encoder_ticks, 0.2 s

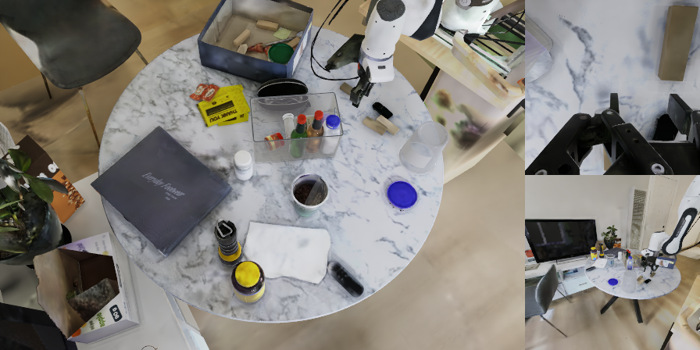R joints -29 27 17 -144 -40 171 -73, 436 -24 48, 3 2 -100, -99 -14 -3, 53. Camera 1200 360 1094, -30 -33 -89, -74 67 0
1718,2353,2247,412,1595,3998,1219,53

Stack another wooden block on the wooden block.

1757,2360,2266,440,1615,3947,1247,53
